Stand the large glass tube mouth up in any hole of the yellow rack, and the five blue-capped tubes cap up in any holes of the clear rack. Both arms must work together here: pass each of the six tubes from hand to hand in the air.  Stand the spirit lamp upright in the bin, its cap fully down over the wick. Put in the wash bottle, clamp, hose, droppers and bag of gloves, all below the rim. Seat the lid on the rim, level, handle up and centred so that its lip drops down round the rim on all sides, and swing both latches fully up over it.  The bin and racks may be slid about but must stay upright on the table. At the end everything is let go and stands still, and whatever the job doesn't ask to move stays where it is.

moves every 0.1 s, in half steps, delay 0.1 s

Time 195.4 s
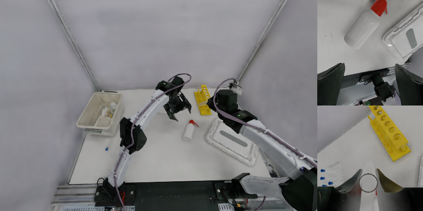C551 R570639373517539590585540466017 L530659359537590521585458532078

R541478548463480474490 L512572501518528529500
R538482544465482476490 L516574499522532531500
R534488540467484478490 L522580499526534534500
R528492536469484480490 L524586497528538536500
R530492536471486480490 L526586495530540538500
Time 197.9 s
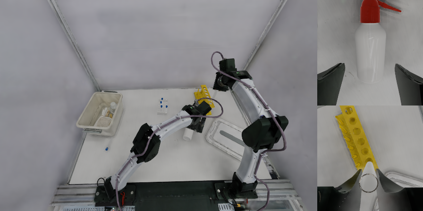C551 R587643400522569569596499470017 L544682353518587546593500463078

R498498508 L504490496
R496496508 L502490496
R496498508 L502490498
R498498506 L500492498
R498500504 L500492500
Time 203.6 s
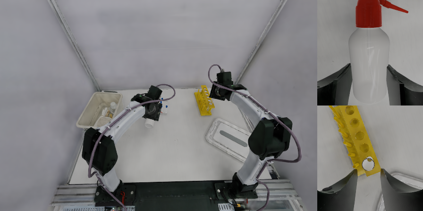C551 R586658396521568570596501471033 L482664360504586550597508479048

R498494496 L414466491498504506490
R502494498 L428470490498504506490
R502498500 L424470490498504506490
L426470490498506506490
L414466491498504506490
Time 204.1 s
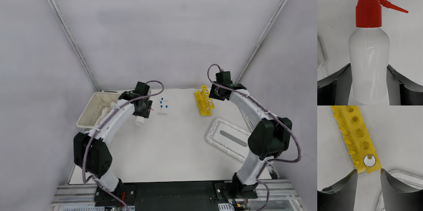C551 R585657395522568570595500470033 L469660361501586551598510481048

L428470492498504506490
L428468492500504506490
L432464492502506504490
L420458496502506504490
L434458496504504502490
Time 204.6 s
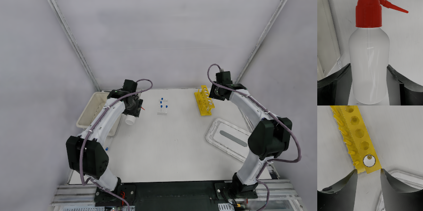C551 R586657395522568570595500470033 L454658361498587549598512483047

L432456498504504504490
L436452502506506502490
L424446506506506502490
L436452504506506502490
L434456502506506504490
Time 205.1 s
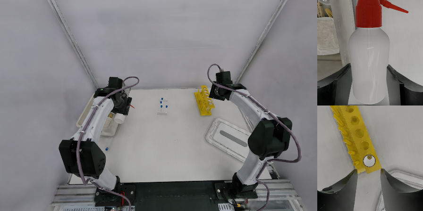C551 R586657395522568570595500470033 L441655361495587549598514486047

L436464502502508504490
L426462504502506504490
L438464507504506502490
L433476508502504502490
L436486506498508502490
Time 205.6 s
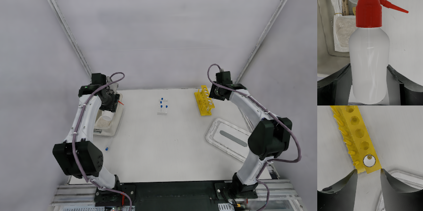C551 R586657395522568570595500470033 L424649362490585552598517490047

L421484510498506502490
L435484508500506502490
L435488508500506504490
L437492509500508502490
L429492512500506502490
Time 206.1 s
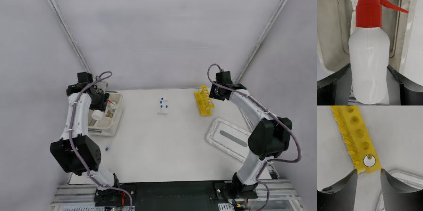C551 R586657395522568570595500470033 L410648363488585550598518492047

L435492510
L450504507500506502490
L467510508502508502490
L475514511502508502490
L473518513504506500490
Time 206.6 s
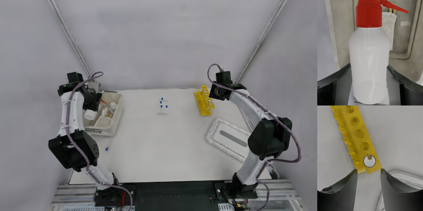C551 R585657395522568570595500470033 L399649363486586550598520493047

L475522511
L479524511
L481522513
L483520513502506500490
L483520513
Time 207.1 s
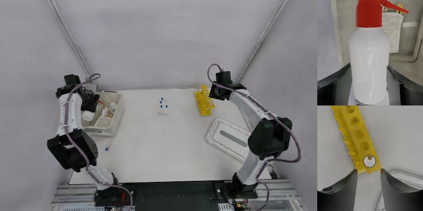C551 R585657395522568570595500470033 L396651363485585550598521494047

L483520511
L487514511
L491512512
L497510510
L500508508
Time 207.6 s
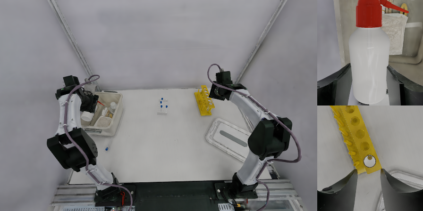C551 R585657395522568570595500470033 L393653364484585551597521494047

L500508508
L500508508
L498508508
L498506506
hold
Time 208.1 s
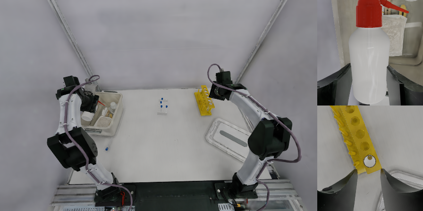C551 R585657395522568570595500470033 L393654365486585551598521492047

hold
L500496500
L500496500
L500496500
L500496498
L500496498
hold
L500496500
L500496500
L500526500
L498556500
L500570498
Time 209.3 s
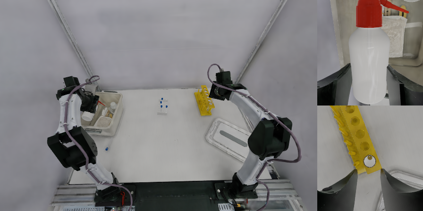C551 R585657395522568570595500470033 L393657365487585551598520491048

L498572500
L493560510508498504490
L493546514512498507490
L493550514512498507490
L493556514510498507490
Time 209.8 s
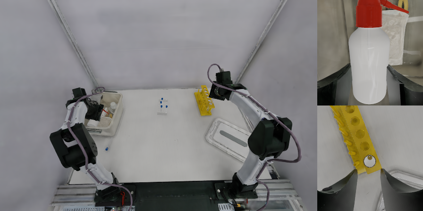C551 R585657395522568570595500470033 L394673363489587547598518490048

L493548514510498507490
L493542514508498504490
L493540514508498504490
L493538512506498504490
L496540506
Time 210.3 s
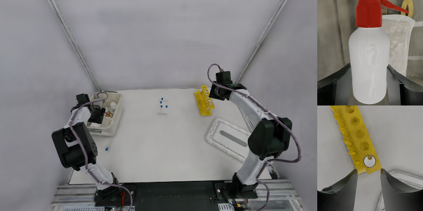C551 R585657395522568570595500470033 L393683365487585552597521491048

L500538498
L504540492492500498490
L509540486490500495490
L509540484488500495490
L511540485488500493490
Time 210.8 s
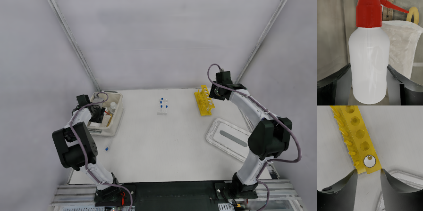C551 R585657395522568570595500470033 L392683367484582556597524493048

L511540483488500493490
L511540483488500493525
L511538483488500493525
L511536483488500493524
L509516488492500496500
L502484502
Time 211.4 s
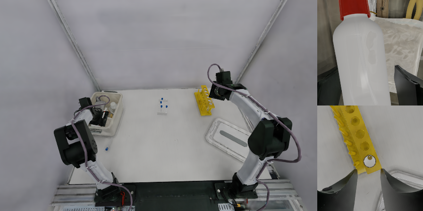C551 R585657395522568570595500470033 L393691364487586550598520491072

L500474508506500502500
L498474508506498504500
L504448508508500504500
L510424509508500504500
L508382508508498504500
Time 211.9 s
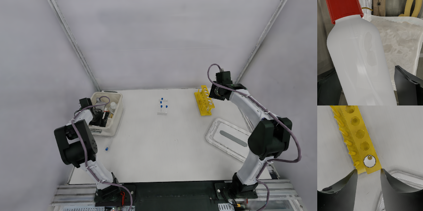C551 R585657395522568570595500470033 L394691363488587548598519491072

L505350514508498504500
L503334512508498504500
L504334500
L517354491496498498472
L531368488490498493472
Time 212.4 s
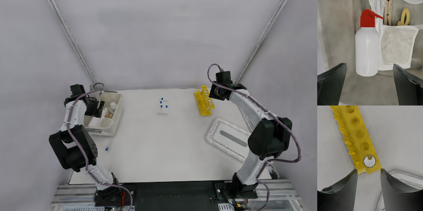C551 R585657395522568570595500470033 L393667367486583553597522492072

L560398497487498489480
L584434507481498485500
L600490512475496483500
L600522512475494485500
L580532508479492489500
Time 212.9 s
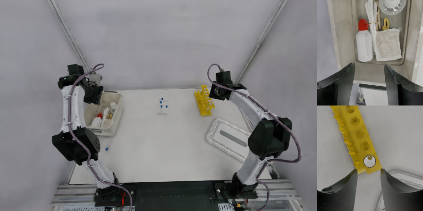C551 R585657395522568570595500470033 L406642370491584553598517489044

L569538514484490493500
L559536523492490496500
L555538527496490496500
L537536524496492498500
L523544523496492498500
